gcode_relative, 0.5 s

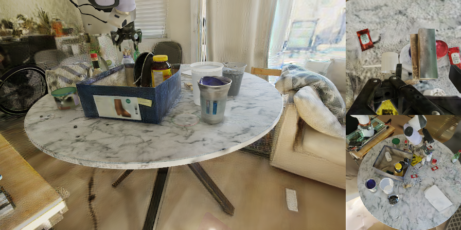R 728 137 165, 30 49 -82, 85 -52 0, 71. Camera 92 -646 280, 69 56 -46, 61 -79 -5

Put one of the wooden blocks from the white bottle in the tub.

G91 G1 X0.3 Y0.4 Z-0.3 A0.0 B0.0 C0.0 S70.4
